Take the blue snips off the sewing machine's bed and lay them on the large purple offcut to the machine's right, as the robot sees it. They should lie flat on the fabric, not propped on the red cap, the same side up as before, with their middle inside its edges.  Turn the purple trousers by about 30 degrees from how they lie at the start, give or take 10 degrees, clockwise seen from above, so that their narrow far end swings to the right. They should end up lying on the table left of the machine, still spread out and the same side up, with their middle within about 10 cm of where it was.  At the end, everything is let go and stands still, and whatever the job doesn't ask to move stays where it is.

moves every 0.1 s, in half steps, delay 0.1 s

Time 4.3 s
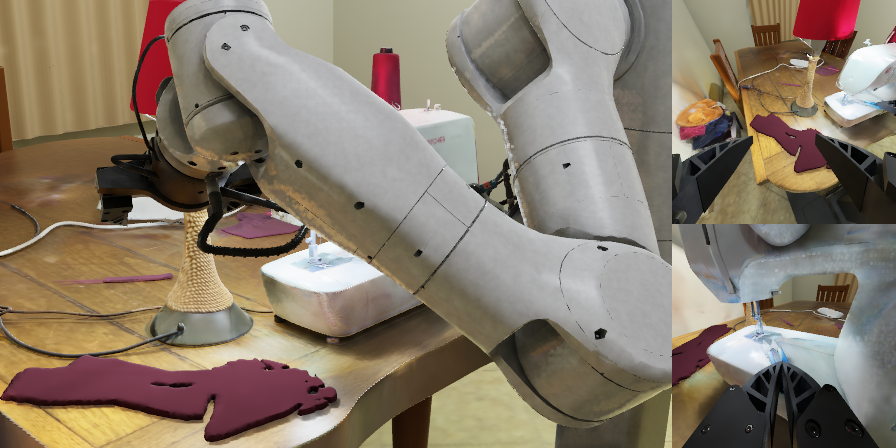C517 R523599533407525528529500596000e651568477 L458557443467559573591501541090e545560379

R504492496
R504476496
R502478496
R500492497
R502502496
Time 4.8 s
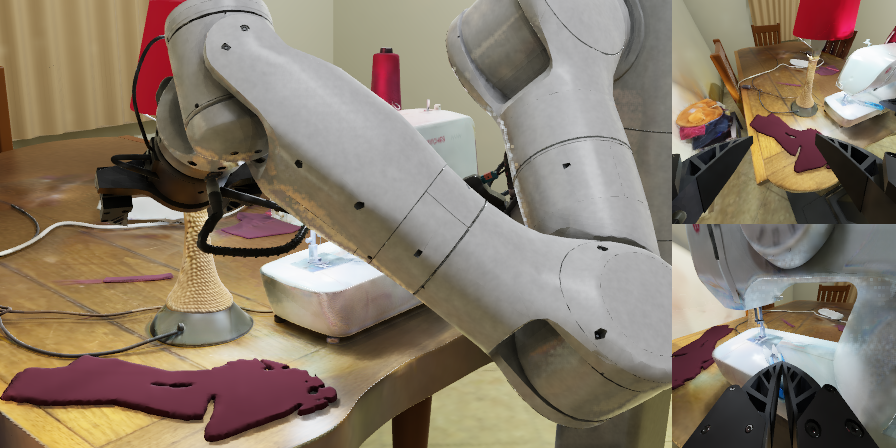C517 R523596533407526528529500596000e652568477 L458557443467559573591501541090e545560379

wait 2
R509504497507490490540
R517506500513482479540
R511500506510490488531
R501494507504498499511
hold
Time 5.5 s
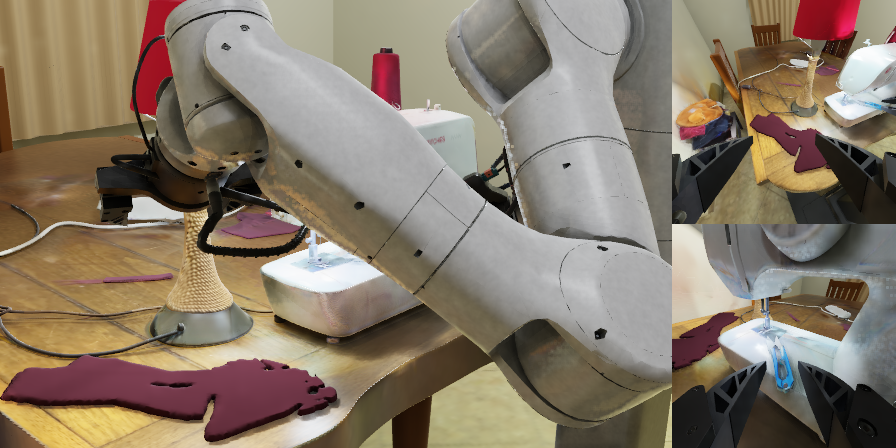C517 R525597532408533522521493598041e654568482 L458557443467559573591501541090e545560379

hold
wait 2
R500510503500496500500
R501518504501492499500
R501522504
R501520501
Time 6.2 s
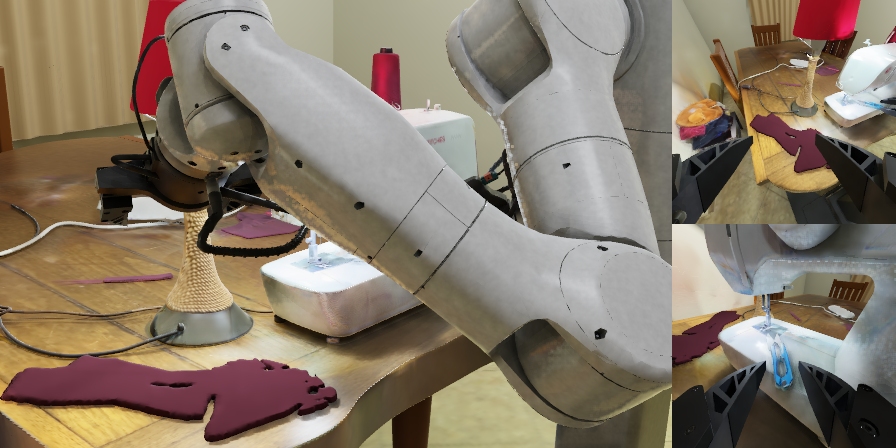C517 R525599533408533519518492598042e654569483 L458557443467559573591501541090e545560379

R500514500
R500504500
hold
hold
R500502500499502501460
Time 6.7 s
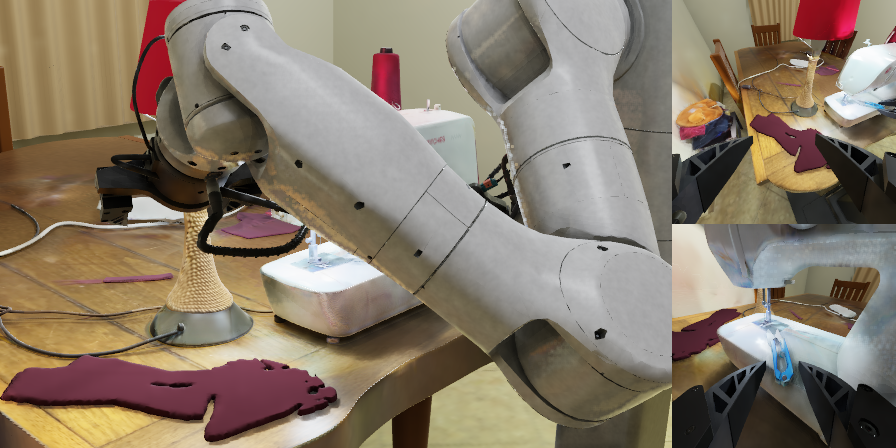C517 R525601533407533519517492598042e654569484 L458557443467559573591501541090e545560379

R500502500499502501460
R500502500500500500474
R501502499500500500481
R501500499500500500481
R500502500500500500481
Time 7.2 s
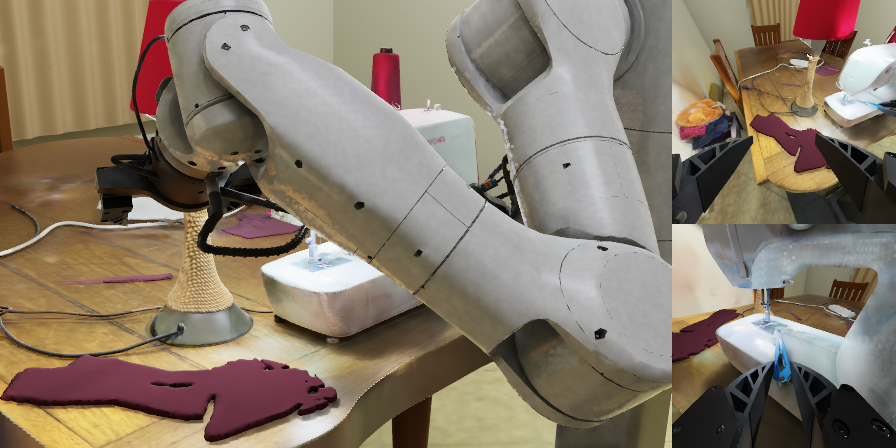C517 R525601533407532520518492598021e655569484 L458557443467559573591501541090e545560379

R500500500
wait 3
R511486497500498497490
R523472495499496496490
R535470497496480493490
R547478500493464490490
R559482513496460487490
R565482519496460487490
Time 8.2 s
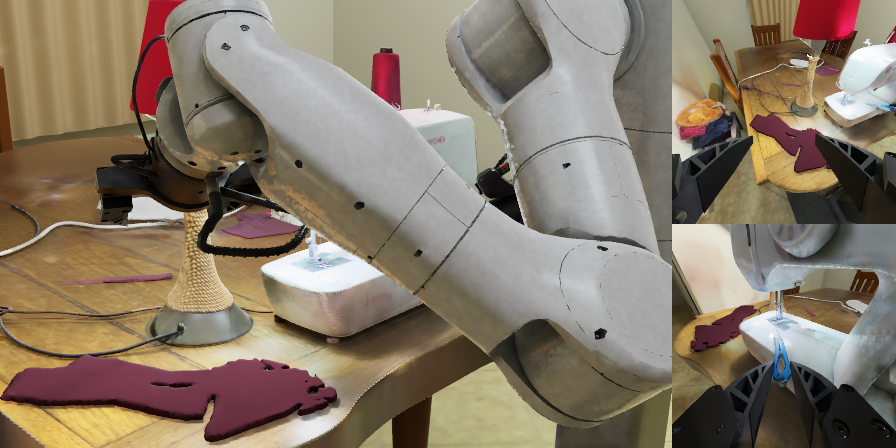C517 R534597530408540500499498600020e662565491 L458557443467559573591501541090e545560379

R571488535499470490490
R576494549502478493490
R585504563502486496490
R586508576503494497490
R587510580501496499490
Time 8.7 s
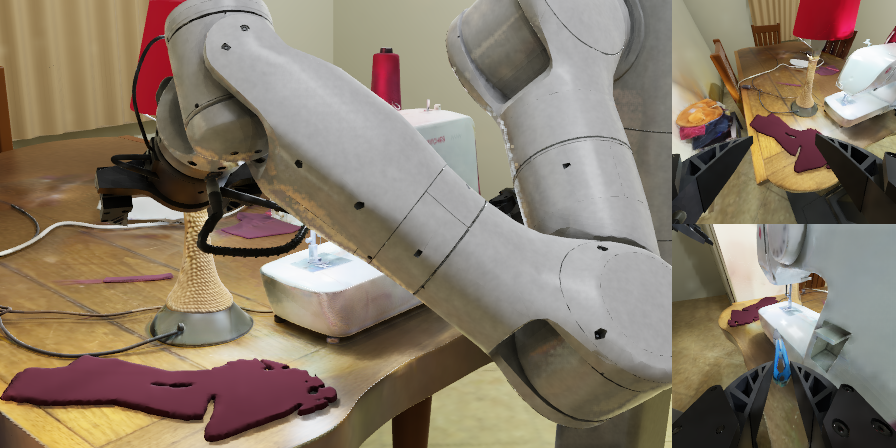C517 R553595540413544478476501597020e670559506 L458557443467559573591501541090e545560379

R586508579501494499490
R585510582501494499490
R584510580501494499490
R577520581501502499490
R566526584501510499490
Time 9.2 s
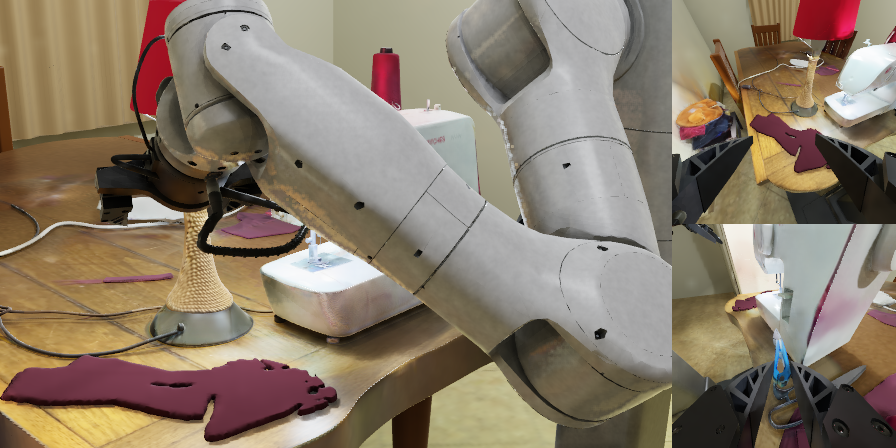C517 R575598559415545474471501596020e673554512 L458557443467559573591501541090e545560379

R557536581500518500490
R549542581501522501490e500496517
R547548579500524500490e497498520
R547550576499524499490
R538544566500522500490
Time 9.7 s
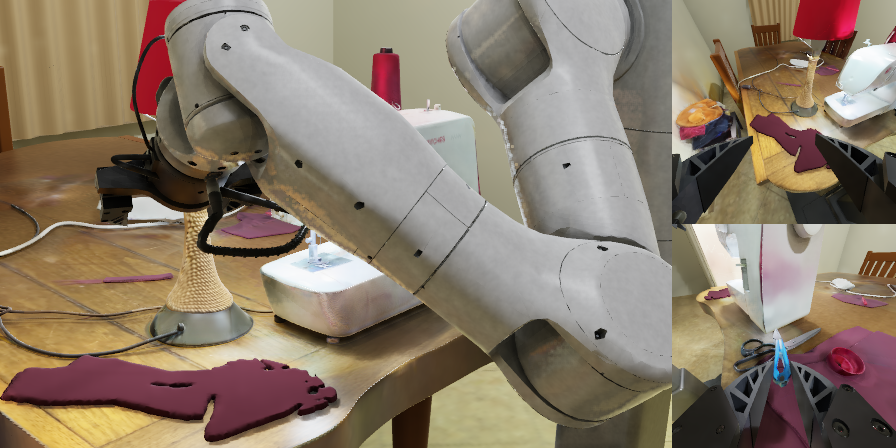C517 R589609580412546489488501599020e673554517 L458557443467559573591501541090e545560379

R528540556501518501490
R515534533501508501490
R505530517
R498526507
R497524503
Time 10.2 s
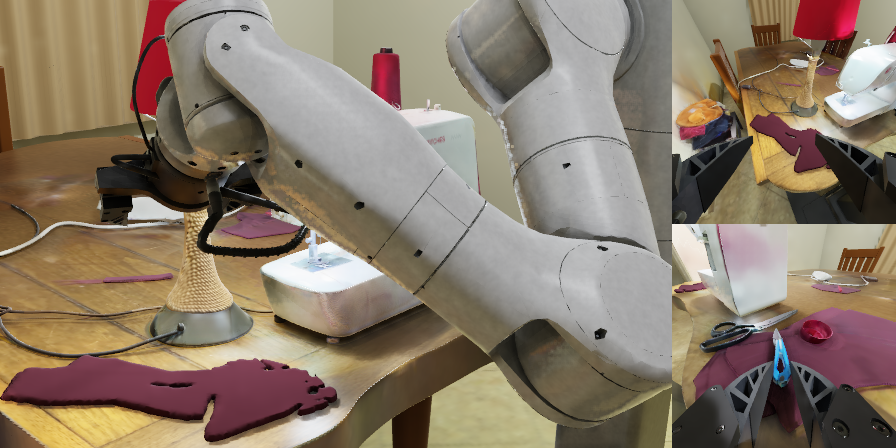C517 R594619590411545498498500600020e669558520 L458557443467559573591501541090e545560379

R497514500
R497504500
hold
hold
R499500499500500500527
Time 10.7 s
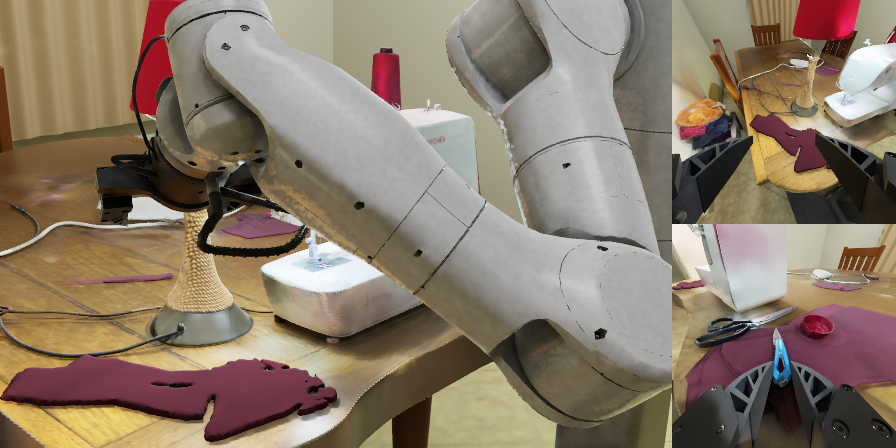C517 R594621590411545498498500600020e668559521 L458557443467559573591501541090e545560379

R499500499500500500527
R499500499500500500521
R499498501
hold
hold
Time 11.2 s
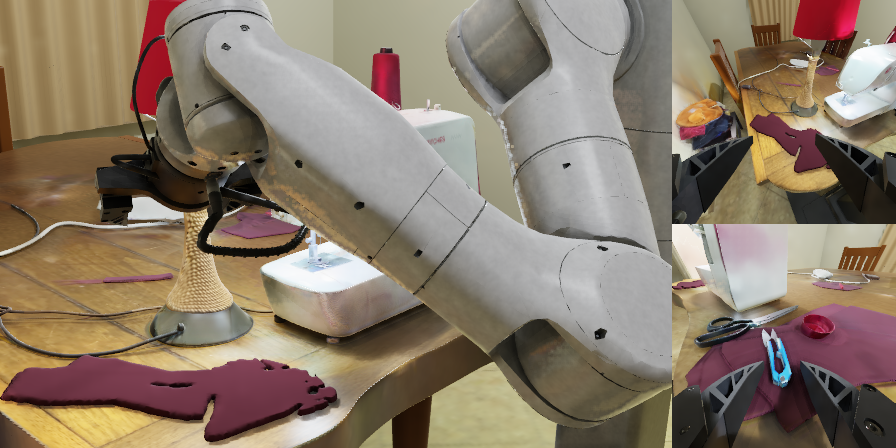C517 R594621590411545498498500600046e668558521 L458557443467559573591501541090e545560379

hold
R500488500
R500478500
R504464502
R510456502
R517438500
R523426501
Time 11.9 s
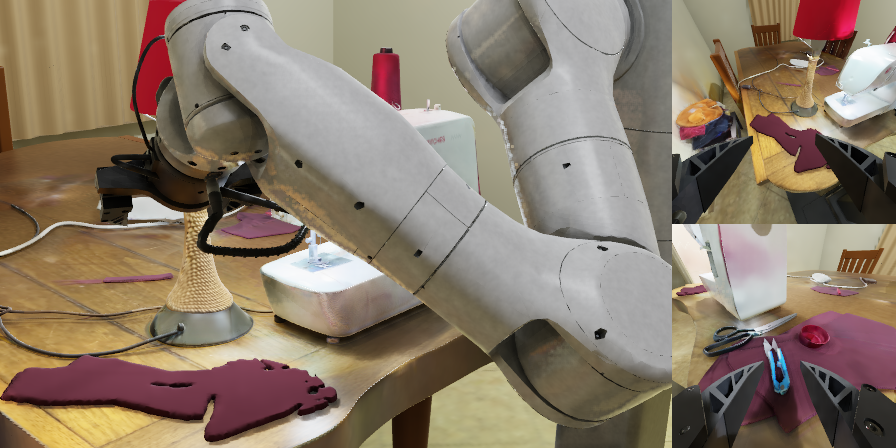C517 R595613590411545498498500600046e671556520 L458557443467559573591501541090e545560379

R524420502
R524420502
R513452502e518470496
R504484502e511480503
hold
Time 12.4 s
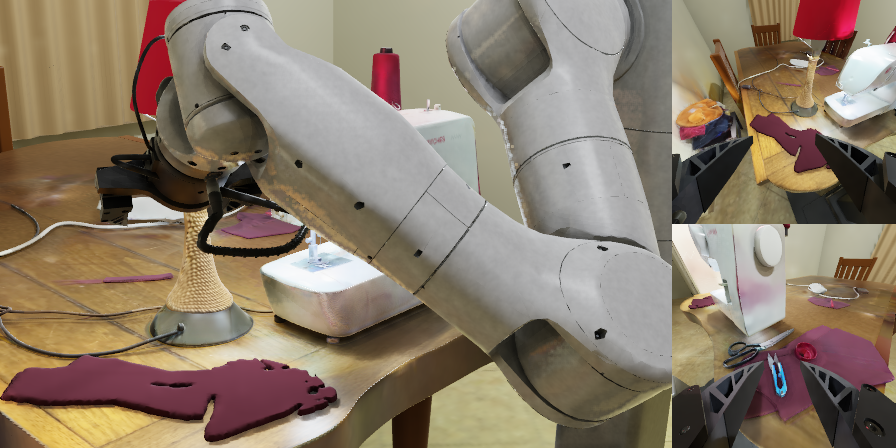C517 R599597590411545498498500600046e676549517 L458557443467559573591501541090e545560379

hold
hold
hold
L471528527497482494460
L443554554493464490460
L441560575493462490460
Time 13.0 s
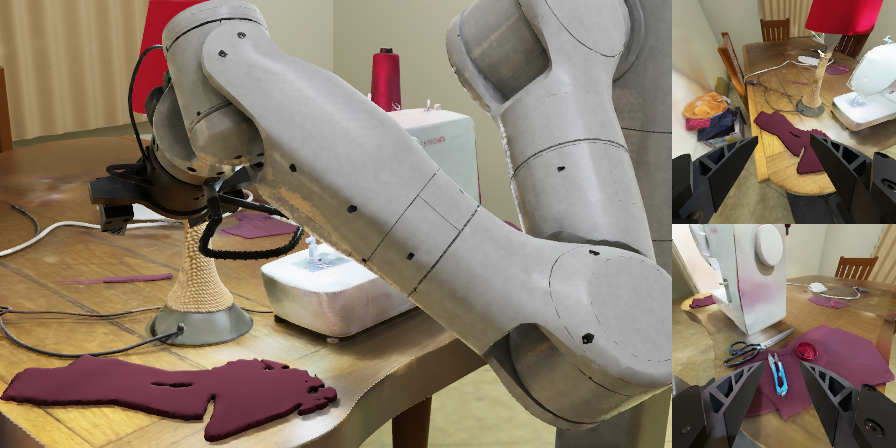C517 R599597590411545498498500600046e676549517 L453561446461560569587499550067e543560379

L439578572489458486477
L431600579486448480489e399436466
L423618587485440476500e364470502
L417632592481434471500e336494536
L410642597477428470500e307498564
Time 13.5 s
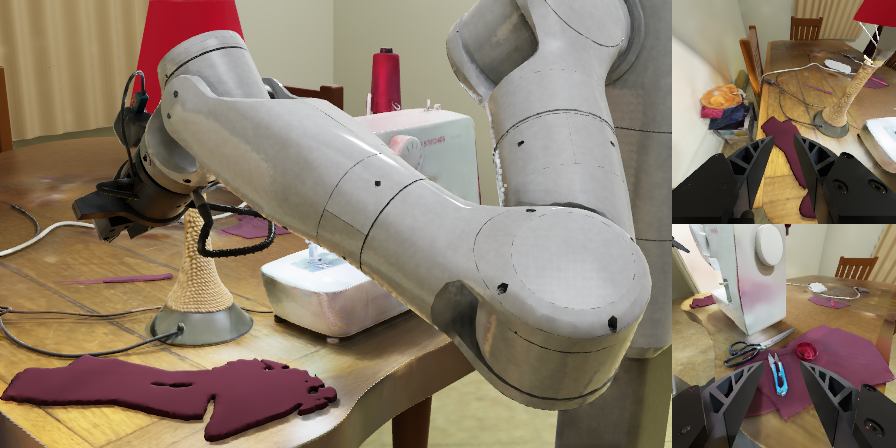C517 R599597590411545498498500600046e676549517 L440568460448561559573496569035e533553375

L405652598474422467500e285488590
L404658594470418465500e281492624
L401658582464416465500e300514664
L402646574463418466500e337534701
L406616572467424474500e376540719
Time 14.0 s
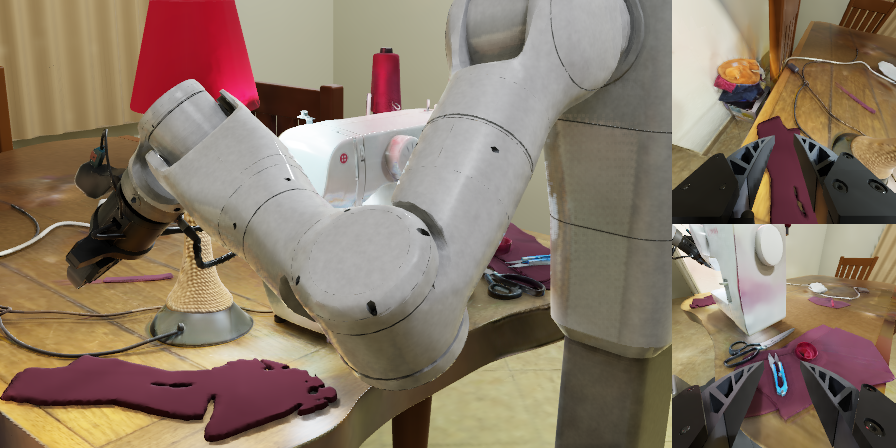C517 R599597590411545498498500600046e676549517 L423590477440572534539490592035e507556390

L414586584475434479500e410534725
L424568580488462490500e443514672
L436554566500490497500
L463534519
L490510504
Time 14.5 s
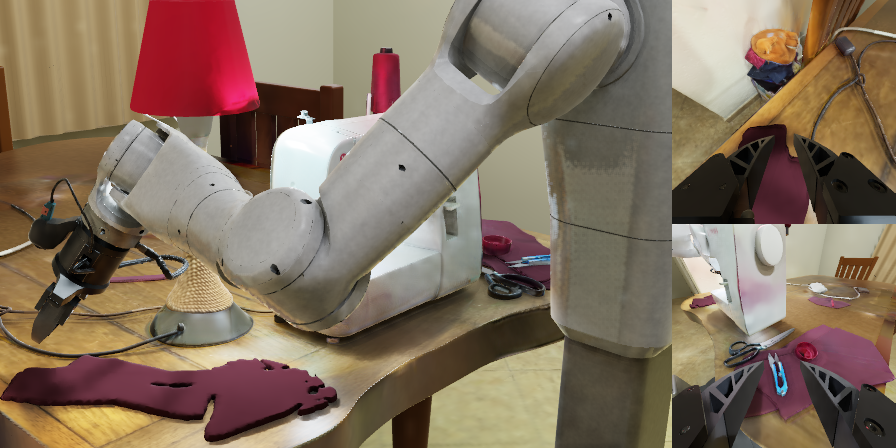C517 R599597590411545498498500600046e676549517 L405612489443582503504500600035e491562424

L498498504
hold
hold
L497520506
L493540507
L497542506
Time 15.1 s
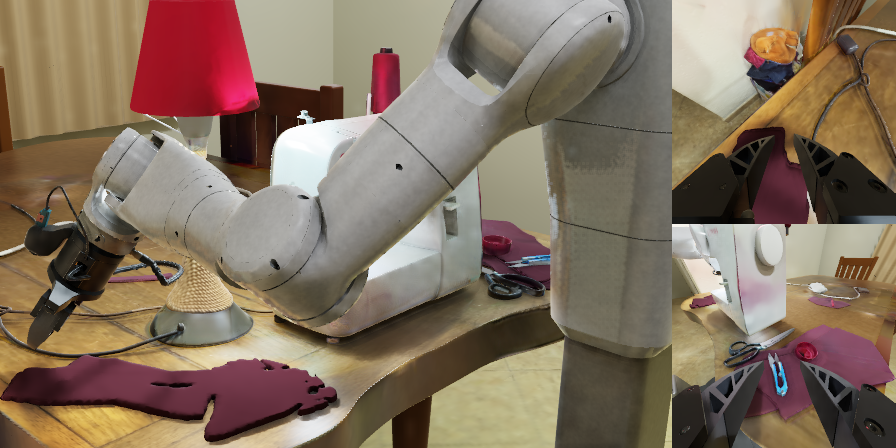C517 R599597590411545498498500600046e676549517 L404615490443582503504499600035e491562426

L500532503
L500522503
L500518500
L500510500
hold
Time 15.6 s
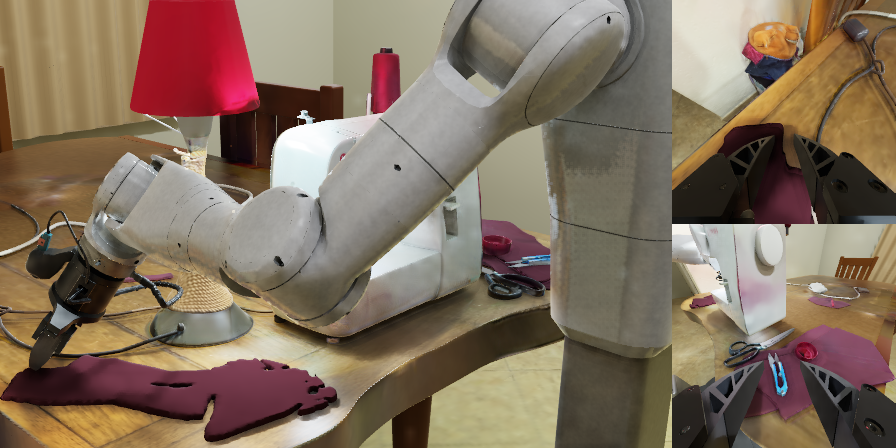C517 R599597590411545498498500600046e676549517 L404621491443582503504500600035e491562428

hold
hold
L500500500500502500466
L500500500500502500466
L503500500500500500480
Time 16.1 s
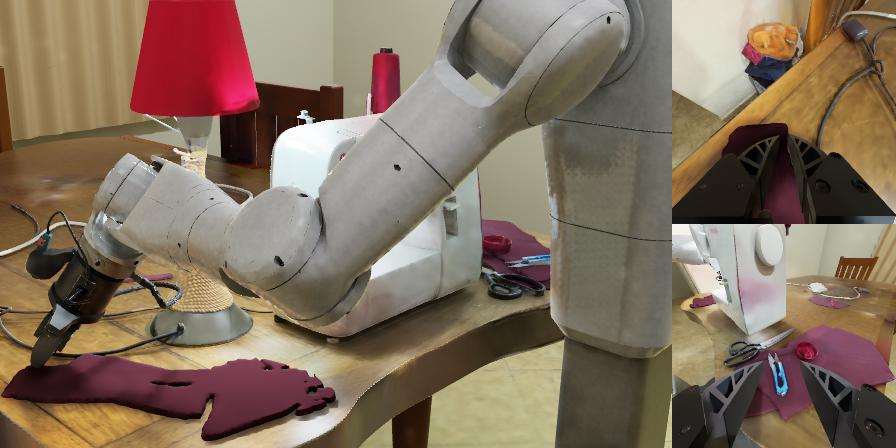C517 R599597590411545498498500600046e676549517 L403621491443582503505500600016e491562428

L500500497500500500489
L501500499500500500489
L500500500500500500489
hold
L498492504500506500490
L498486507500514500490
L498488510499520501490
